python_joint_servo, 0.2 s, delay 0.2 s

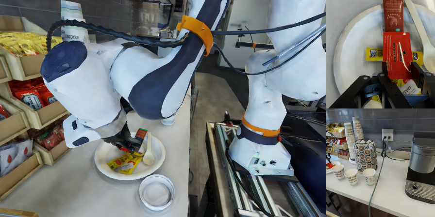R joints 19 16 11 -130 -31 122 -29, 426 152 46, -7 -48 -87, -99 15 -1, 40. Camera 282 516 393, 10 -88 -46, -98 -16 9
arm.servo_j([0.331, 0.271, 0.192, -2.268, -0.549, 2.130, -0.503])
arm.gripper.move(0.040)

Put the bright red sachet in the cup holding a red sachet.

arm.servo_j([0.331, 0.202, 0.205, -2.266, -0.508, 2.055, -0.553])
arm.gripper.move(0.000)
